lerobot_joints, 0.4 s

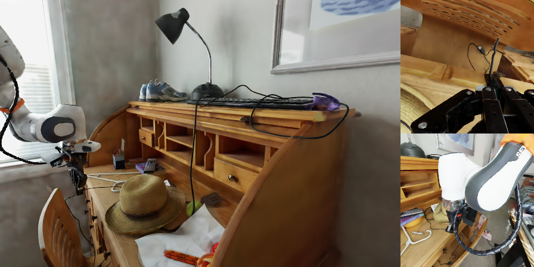R joints 8 21 9 -130 -7 151 24, 507 161 74, -1 0 -100, 3 100 0, 2. Camera 235 -677 451, 77 62 -18, 63 -78 0
{"j1.pos": 8.2, "j2.pos": 20.6, "j3.pos": 8.7, "j4.pos": -130.2, "j5.pos": -7.0, "j6.pos": 151.0, "j7.pos": 23.6, "grip.pos": 2}

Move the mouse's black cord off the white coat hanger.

{"j1.pos": 8.3, "j2.pos": 23.9, "j3.pos": 5.6, "j4.pos": -135.9, "j5.pos": -9.2, "j6.pos": 160.7, "j7.pos": 23.7, "grip.pos": 0}
